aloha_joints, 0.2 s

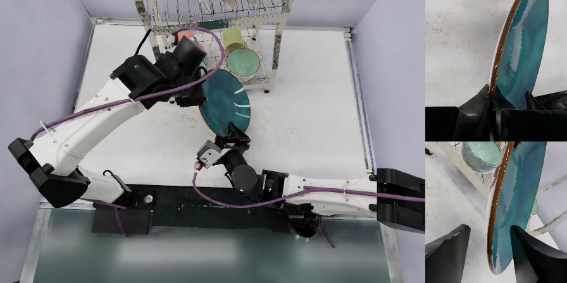R joints 80 72 27 34 52 -35, 195 -25 190, 88 47 -12, 41 -60 69, 49. L joints -44 90 93 -60 -6 -48, 265 40 249, 47 -30 -83, 2 -94 35, 4. Camera -38 -2 827, 30 1 -95, 4 -100 0
[-0.769, 1.563, 1.619, -1.041, -0.110, -0.844, 0.04, 1.398, 1.262, 0.468, 0.595, 0.899, -0.616, 0.54]

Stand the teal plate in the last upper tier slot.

[-0.769, 1.563, 1.619, -1.041, -0.110, -0.844, 0.00, 1.350, 1.316, 0.522, 0.669, 0.825, -0.644, 0.39]
